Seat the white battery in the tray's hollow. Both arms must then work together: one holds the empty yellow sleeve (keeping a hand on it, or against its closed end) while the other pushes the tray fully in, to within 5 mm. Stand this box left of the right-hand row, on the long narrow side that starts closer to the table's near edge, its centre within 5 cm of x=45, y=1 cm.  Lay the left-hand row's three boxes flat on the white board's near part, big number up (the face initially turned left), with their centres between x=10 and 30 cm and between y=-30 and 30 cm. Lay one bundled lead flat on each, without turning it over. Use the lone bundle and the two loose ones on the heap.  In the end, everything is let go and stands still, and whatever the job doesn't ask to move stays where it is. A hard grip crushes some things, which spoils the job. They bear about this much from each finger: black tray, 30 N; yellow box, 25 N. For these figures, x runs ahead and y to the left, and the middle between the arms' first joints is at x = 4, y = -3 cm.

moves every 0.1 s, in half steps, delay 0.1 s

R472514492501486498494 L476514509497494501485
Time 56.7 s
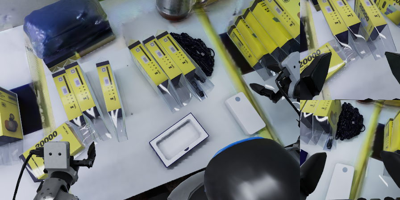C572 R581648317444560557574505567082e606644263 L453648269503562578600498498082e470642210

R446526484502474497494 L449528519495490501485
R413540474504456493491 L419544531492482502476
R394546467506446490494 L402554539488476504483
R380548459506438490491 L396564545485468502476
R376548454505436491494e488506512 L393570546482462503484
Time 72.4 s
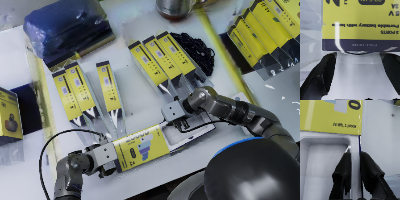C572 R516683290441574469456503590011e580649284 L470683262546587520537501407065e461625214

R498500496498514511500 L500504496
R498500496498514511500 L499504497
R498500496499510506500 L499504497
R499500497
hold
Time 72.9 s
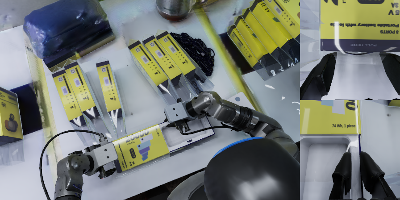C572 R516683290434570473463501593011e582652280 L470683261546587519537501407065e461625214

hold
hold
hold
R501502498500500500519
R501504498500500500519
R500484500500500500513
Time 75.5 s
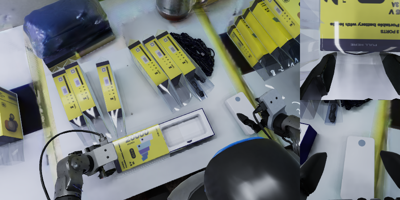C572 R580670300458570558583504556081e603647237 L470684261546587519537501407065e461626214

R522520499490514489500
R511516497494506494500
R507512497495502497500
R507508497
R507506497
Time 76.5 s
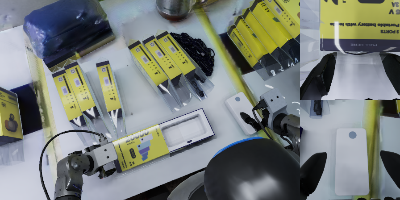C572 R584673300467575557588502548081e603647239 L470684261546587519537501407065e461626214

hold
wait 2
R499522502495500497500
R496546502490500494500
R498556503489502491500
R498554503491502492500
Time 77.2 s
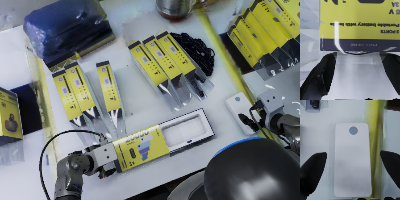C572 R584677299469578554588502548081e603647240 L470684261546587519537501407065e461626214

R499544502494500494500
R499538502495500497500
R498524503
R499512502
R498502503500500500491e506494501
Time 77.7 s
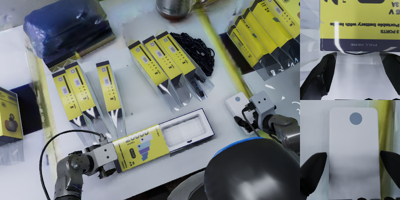C572 R584686299471582550588501548081e603648240 L470684261546587519537501407065e461626214

R498500503502500501491e506494501
R495500501501500503482
R497500501502500501482
R499498502500500500482
R502498501500500500491
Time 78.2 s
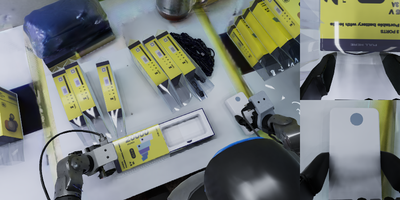C572 R583686300471582550588501548069e603647240 L470684261546587519537501407065e461626214

R500500500500500500491
R502500501501500498491
hold
R502494501
R500490500
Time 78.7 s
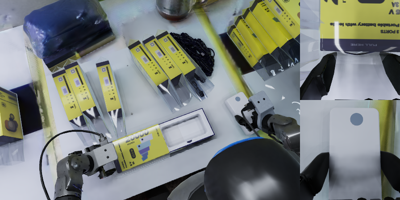C572 R583686300471582550588501548069e604647241 L470684261546587519537501407065e461626214

R492468502502492504490
R485448505503486507490
R462436510507464516490
R445440509508448521490
R428452508508432526490
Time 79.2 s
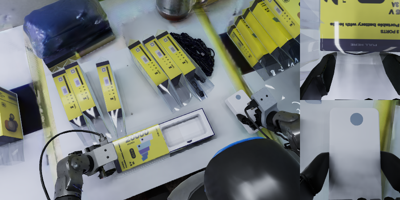C572 R581679300463581546581504558069e607644244 L470684261546587519537501407065e461626214

R418460509505426526490
R407466503501420522490e521464573
R403468495501416514490
R401472483501418503490
R400476473503422495490
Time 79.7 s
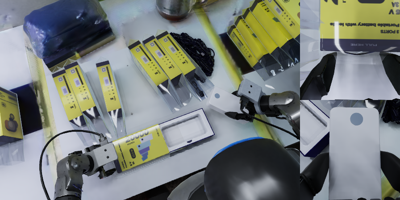C572 R564671303435574517535509593069e611636258 L470684261546587519537501407065e461626214

R408486459504428489490
R414498449505432487490
R425510446504440486490
R434514451505446487490
R442520453503456490490
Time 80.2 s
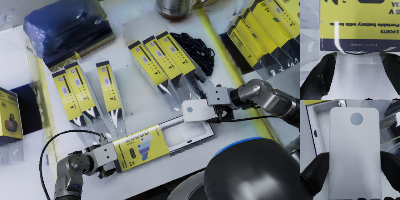C572 R543668297439578488484503599069e605633278 L470684261546587519537501407065e461626214

R446522454504462493490
R453520462505476496490
R457518470504484498490
R473510486503492499490
R486502501
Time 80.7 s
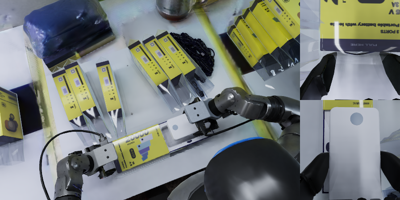C572 R533673287447581475463504593069e595637286 L470684261546587519537501407065e461626214

R493494508
R490490508505500503490
R490488508507500504490
R489488507506498506490
R492490505504498505490
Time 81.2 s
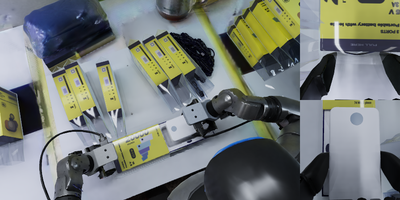C572 R533674287448582476463504593069e594637286 L470684261546587519537501407065e461626214

R495494504
R498496503
hold
hold
hold
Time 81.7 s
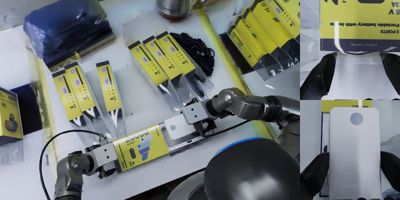C572 R532673288446581477463502593069e594638287 L470684261546587519537501407065e461626214

hold
R494504490
R490508478
R489510472
R494512475
R498516485
R501518491
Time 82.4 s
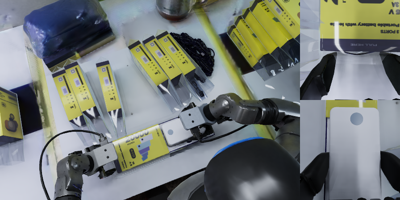C572 R530674284446581477462501593069e592640286 L470684261546587519537501407065e461626214

R500524496
R499526497
R499524497
R500520496
R500512496498500499514
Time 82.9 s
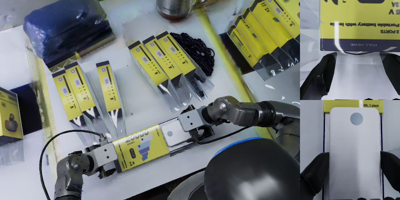C572 R530678284446581477463501593069e592641285 L470684261546587519537501407065e461626214

R500508496498500499510
R503506495498500499506
R505508496
R505508496
R507508497
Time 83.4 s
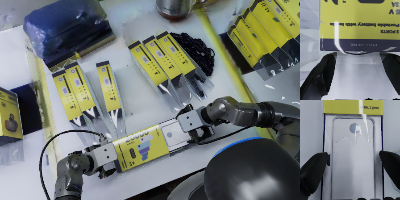C572 R529678284445580477462500592078e592641285 L470684261546587519537501407065e461626214

R507508497
R505506496
R504502498
R503498499
R508482502
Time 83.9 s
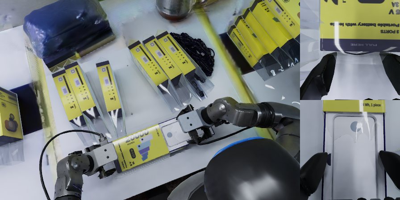C572 R529679284446581477462501593078e593641285 L470684261546587519537501407065e461626214

R516466505
R525456513497500505500
R533458515497500510500
R520470510497498510500
R502478504499496509500
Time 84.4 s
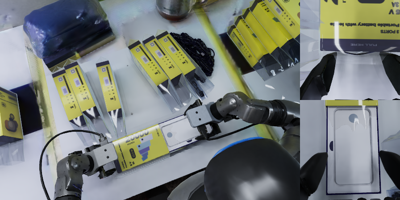C572 R535674287445581477464502593078e597638284 L470684261546587519537501407065e461626214

R493488500500496504500
R497494501
R497496501
hold
hold
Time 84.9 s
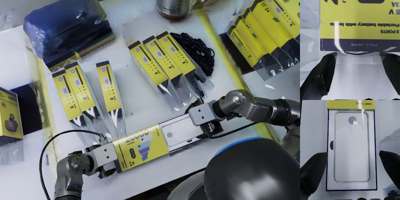C572 R535672287444579477463501593078e599636283 L470684261546587519537501407065e461626214

hold
hold
R523502509
R545506518501502503500
R569506529501502505500
R573500537502500508500
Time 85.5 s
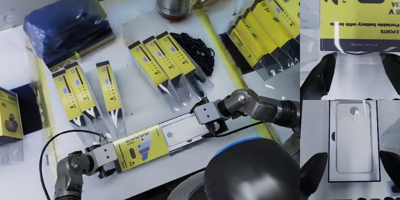C572 R541674288444580476464503593078e603634280 L470684261546587519537501407065e461626214

R572500539504498509492
R566500537504498509492
R544516528505498508491
R525530520504498505495
R505542508
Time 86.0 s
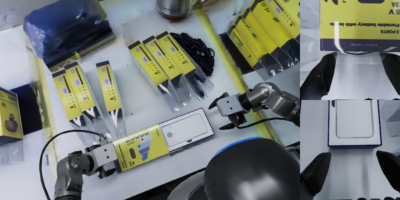C572 R555676294441577475464503593068e611628271 L470684261546587519537501407065e461626214

R499548497
R488536493
R484526492
R480514490
R479508488
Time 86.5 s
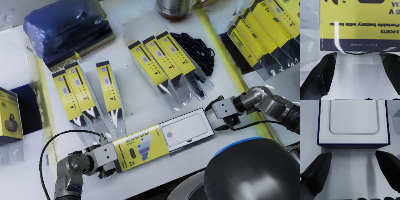C572 R553684294441577475463502593067e608634271 L470684261546587519537501407065e461626214

R466504482
R450500475
R433500467
R432502466
R427502463
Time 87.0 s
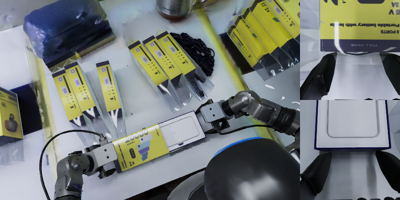C572 R543684290441577476464501593067e604639274 L470684261546587519537501407065e461626214

R428504461
R430504461
R431504463
R437506465
R442506468
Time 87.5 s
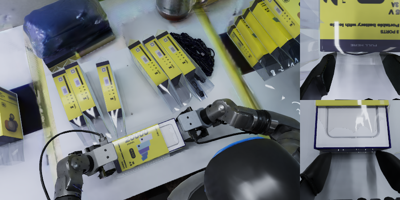C572 R527684284440576475464502593067e592647279 L470684261546587519537501407065e461626214

R453504474
R458504477
R465502481
R468502483
R475502487502494501500 L503500499501502498500
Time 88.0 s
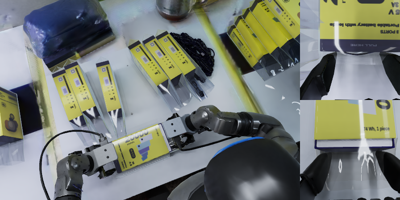C572 R517685279442577475464503593067e581651281 L470684261546587519537501407065e461626214

R476500486502492501500 L503500499501504498500
R486500489502486501500 L506500501500510500500
R490496489501482503500 L508500502500516500500
R494496490500476504500 L511502502500520500500
R494494490500476504500 L515502502502522497500
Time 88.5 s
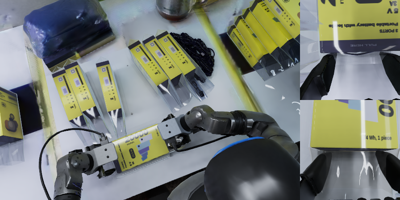C572 R514685279445579473459503591067e578651283 L470683261546588515532500405065e461626215

R493494489501482505500 L517500503502518497500
R491492488500488507500 L518500501503512495500
R489492487499492506500 L518500501504508493500
R489492487499492506500 L518500501504506493500
R489492487499494506500 L520500502504506493500
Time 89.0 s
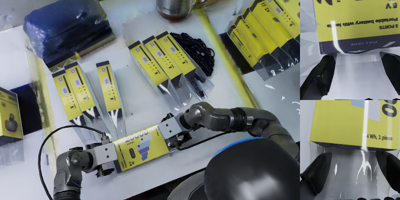C572 R515686280447579470453502588067e578649284 L469684261545588512526500403065e460627216

R489490487499494506500 L520498502502506492500
R489490487499494506500 L520498502502506492500
R491492488500494504500 L518498501504504493500
R491492488500494504500 L519498504504504493500
R491492488500494504500 L520498502504504493500
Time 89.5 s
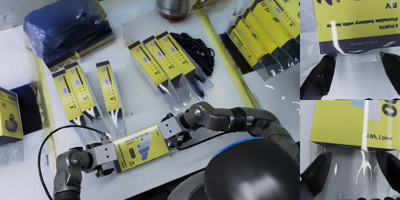C572 R515686280447579470453502588067e578649284 L469684261545588512526500403065e460627216

R491492488499494506500 L520498502501506494500
R491492488499494506500 L520498502501506494500
R489492487499494506500 L518498501504506493500
R491492488499494506500 L519498504504506493500
R491492488499494506500 L519498504504506493500
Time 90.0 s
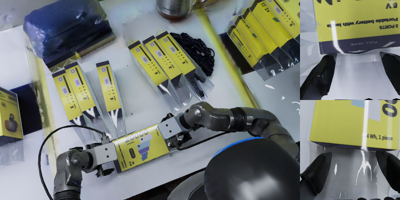C572 R515686280447579470453502588067e578649284 L469684261545588512526500403065e460627216

R491492488499494506500 L518498501504506493500
R491492488499496506500 L520498502504506493500
R491492488499496506500 L520498502504506493500
R490482489498494508500 L517490503505504491500
R491472492498494508500 L516480505503506490500
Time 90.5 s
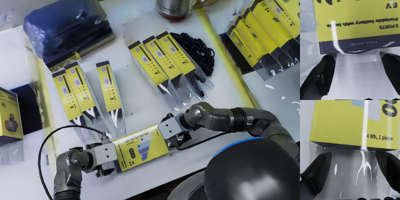C572 R515686280446579470453502588067e578649284 L469684261545588512526500403065e460627217

R486458503496494511500 L510464518505506487500
R479446520495496516500 L504452533506506485500
R469442540494496518500 L495448555509504485500
R464442553494496518500 L492450565509504485500
R464446556494496518500 L493456563509502482500
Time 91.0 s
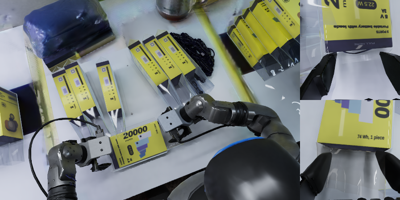C572 R513679284444575466452504588066e578647287 L467677267550586513525499403065e460626220

R465448551495496520500 L494460552504504481500
R475450522494496522500 L503464525506504482500e494486529
R485452498494496522500 L514466504506504482500e493474503
R495454469494494522500 L526474476506506482500
R506462459493496519500 L532476470509506482500
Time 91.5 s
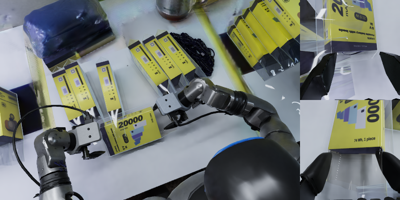C572 R510672291436568463452503588066e577645289 L464669273557581515527499404065e459625226

R511468451493496519500 L536478463509506482500
R513474447494496518500 L536480463509506482500
R517482445492496516500 L535486461509506482500
R518488443492496516500 L534490462510508483500e502462478
R518496446493496512500 L533494461509508485500e503458483
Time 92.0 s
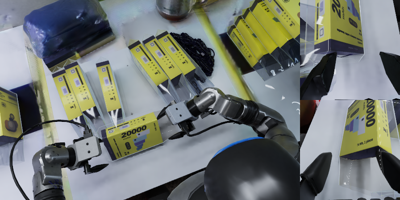C572 R513668282429558461453501588066e583648284 L468667263563576517527498404065e459619218

R519498449496496507500 L532494463510506487500
R517500452496494502500 L533498464507504488500
R518504455 L531500467505504491500
R514506464 L526498476507504492500
R513506470 L523496481507504492500
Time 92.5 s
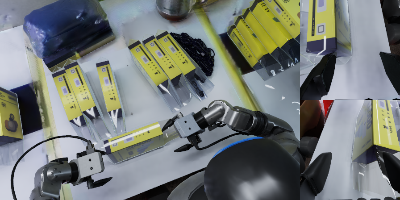C572 R517668273427554458451501587066e589650278 L471668254566574517526499403065e459610216

R507504481 L520494493507504492500
R504502489 L516492500506504494500
R501502494 L513492505506504494500
R501502494 L513492505506504494500
R501502494 L513492505506504494500
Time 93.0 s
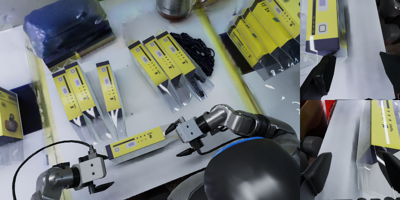C572 R518669271427554458451501587066e590651277 L472668252566573516526498403065e460607217

R501502494 L513492505508504495500
R501502494 L513492505508504495500
R501502494 L511492504506504494500
R501502494 L512492503506504494500
R501500494 L511492504506504494500
R501500494 L513492505508504495500
R501502494 L513492505508504495500
R500500496 L513492505506504494500
R500500496 L512492503506504494500
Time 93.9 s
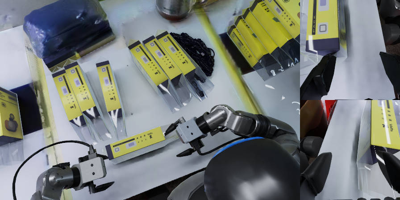C572 R518669271427554458451501587066e590651276 L472668252566573517526498404065e460608217

L512492503506504494500
L513492505506504494500
L513492505506504494500
L511492504506504494500
L511492504506504494500
L513492505506504494500
L513492505506504494500
L513492505506504494500
R511500502 L498492499508504495500
R522498506 L484492492509504493500
R525484508499502502500 L462484494507498497500
R526474515501508498500 L439482496499488506500
R513464513500512496500 L433478514491468515500
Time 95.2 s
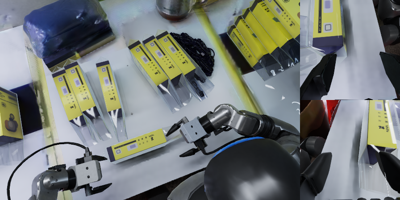C572 R520667271426552457450500586066e592650276 L470666251569570518525501403065e460608217

R503462511500512496500 L437476532488450523500
R479474511501514491500 L455478541484434523500
R461490514502516489500 L474480540486426520500
R447506515501516487500 L488488528490430513500
R443516517500516484500 L492494514492438509500
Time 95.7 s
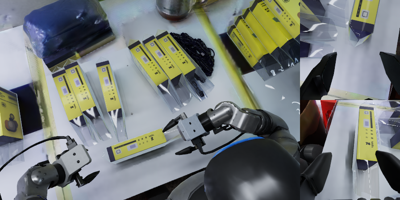C572 R515658271424552462455498589066e584650281 L461660259547582534558501418065e464594224

R445520521501516482500 L494502499490446506500
R452520522501516482500 L493510484484450504500
R474520520501512487500 L492514481483450501500
R491518518502510489500 L491516483484450500500
R502512515501508494500 L489514491489444498500
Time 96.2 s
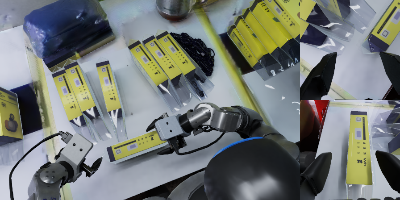C572 R504659272425557466459501591066e570650285 L461656264528583549583505445065e467591215

R502508515501508494500 L486508501495438497500
R502508515500506496500e507490511 L479514508501428494500
R503506514500506496500e507490511 L471518513505422491500
R502502504 L461516530516422493500
L456510546525426497500
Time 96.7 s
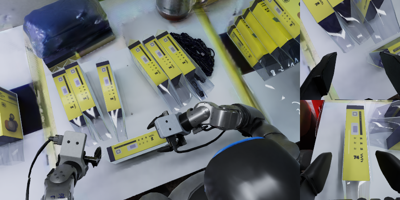C572 R505660274426559468462502592066e570649286 L457657269502580560599505490065e467595210

R500502504 L452510553529432501500
L450510552530436504500
L453512551529446506500
L457512549525454508500
L464512541518466509500
